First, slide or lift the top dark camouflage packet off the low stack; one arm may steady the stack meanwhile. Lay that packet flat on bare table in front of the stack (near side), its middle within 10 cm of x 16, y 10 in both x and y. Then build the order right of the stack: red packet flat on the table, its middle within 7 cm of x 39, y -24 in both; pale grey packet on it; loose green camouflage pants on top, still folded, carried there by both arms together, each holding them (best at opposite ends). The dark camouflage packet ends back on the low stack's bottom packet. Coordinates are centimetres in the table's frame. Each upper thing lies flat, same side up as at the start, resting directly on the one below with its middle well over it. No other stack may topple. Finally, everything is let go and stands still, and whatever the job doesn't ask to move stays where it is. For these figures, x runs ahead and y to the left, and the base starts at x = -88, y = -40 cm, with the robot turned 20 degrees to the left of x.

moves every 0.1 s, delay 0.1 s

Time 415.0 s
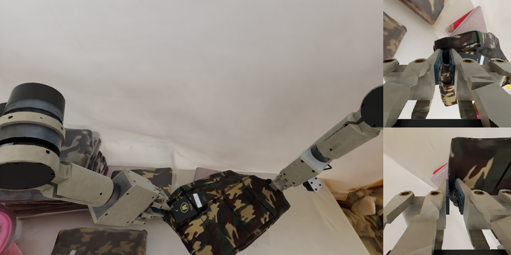C536 R557601328494595532420515442009e576491249 L484603311532588535572453551010e395538274

B517511492
B517511492
B517511492
B517512491
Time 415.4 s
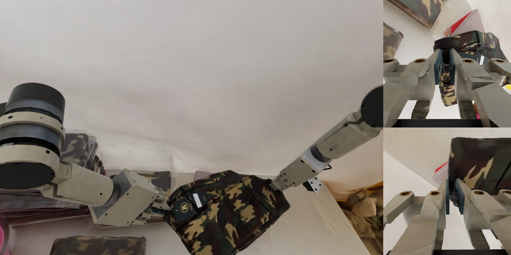C536 R557601328494595532420515442009e576491249 L484603311532588535572453551010e395538274

B516512491
B516512491
B516511491
B517511492
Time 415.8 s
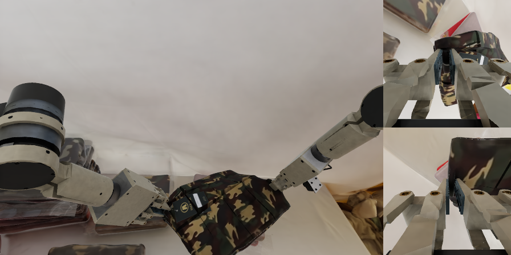C536 R557601328494595532420515442009e576491249 L484603311532588535572453551010e395538274

B517511492
B517512491
B517512491
B516512491
